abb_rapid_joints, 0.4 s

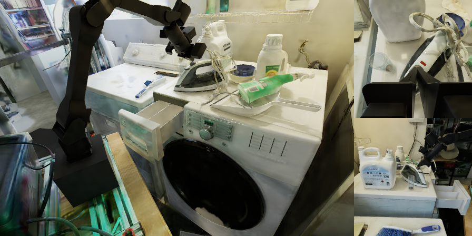R joints 19 119 101 -31 0 0, 529 178 145, 63 21 -75, 32 -95 0, 0. Camera 97 -487 358, 37 75 -55, 87 -49 -7
MoveAbsJ [18.6,118.8,101.0,-30.6,0.1,0.0], vmax, fine, tool0;
g_MoveTo 0.0;

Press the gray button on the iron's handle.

MoveAbsJ [18.7,119.2,99.4,-29.2,0.2,0.1], vmax, fine, tool0;
g_MoveTo 0.6;
